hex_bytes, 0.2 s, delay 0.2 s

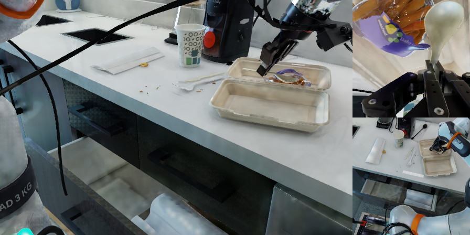R 214 257 751, -36 88 31, -70 -3 -72, 8. Camera 309, 0 46 89, 100 0 0

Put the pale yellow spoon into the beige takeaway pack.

7FE8007FC7F87F380AFFF
